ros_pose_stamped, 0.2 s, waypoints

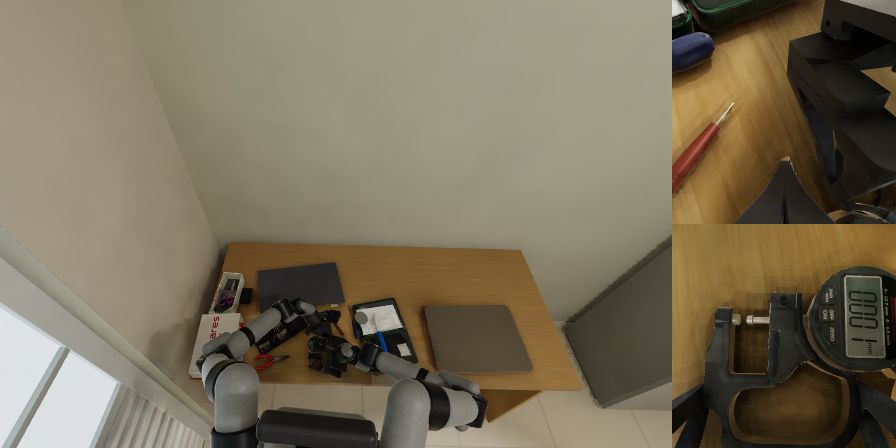R 324 22 16, 5 57 -82, 100 -6 2, 82. L 395 10 22, -38 -63 -67, -92 31 23, 0. Camera -97 -23 1209, 67 4 -75, 9 -100 2
right_pose: {position: {x: 0.3236, y: 0.0220, z: 0.0159}, orientation: {x: -0.694, y: -0.654, z: -0.226, w: 0.201}}
right_gripper: {position: 0.0818}
left_pose: {position: {x: 0.3954, y: 0.0105, z: 0.0217}, orientation: {x: 0.570, y: -0.715, z: 0.140, w: 0.380}}
left_gripper: {position: 0.0000}

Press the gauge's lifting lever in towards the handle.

right_gripper: {position: 0.0406}
left_pose: {position: {x: 0.3869, y: 0.0120, z: 0.0189}, orientation: {x: 0.574, y: -0.712, z: 0.138, w: 0.380}}
